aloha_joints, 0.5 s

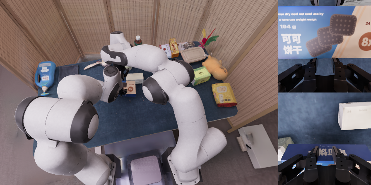R joints 23 40 5 -86 11 109 -16, 543 93 119, -35 7 -93, -11 -99 -4, 30. L joints -40 1 22 -152 6 158 -63, 423 112 112, 10 2 -99, -12 -99 -3, 30. Camera -83 4 1101, 46 -3 -89, -10 -99 -2
[-0.704, 0.020, 0.377, -2.656, 0.112, 2.765, -1.092, 0.35, 0.408, 0.699, 0.089, -1.497, 0.189, 1.902, -0.280, 0.35]

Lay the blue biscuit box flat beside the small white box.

[-0.679, 0.102, 0.352, -2.690, -0.007, 2.939, -1.007, 0.35, 0.427, 0.817, 0.085, -1.403, 0.171, 1.878, -0.263, 0.35]
